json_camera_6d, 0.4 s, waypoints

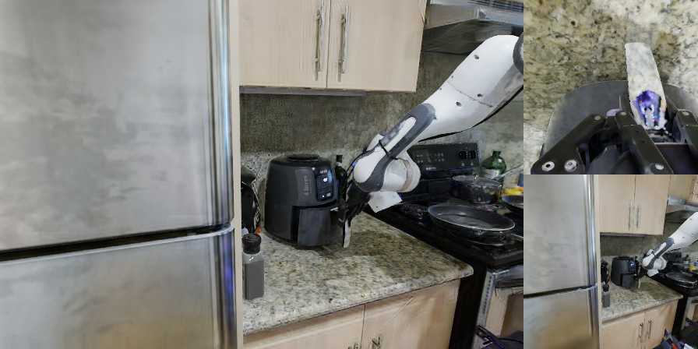R 295 170 959, -23 83 52, -81 14 -57, 32. Camera 497, 0 -98 -22
{"arm": {"position": [0.295, 0.170, 0.959], "rotation": [0.542, 0.548, -0.637, -0.810, 0.137, -0.571], "gripper": 0.032}}

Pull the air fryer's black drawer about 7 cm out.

{"arm": {"position": [0.312, 0.171, 0.937], "rotation": [0.544, 0.547, -0.636, -0.806, 0.128, -0.578], "gripper": 0.000}}
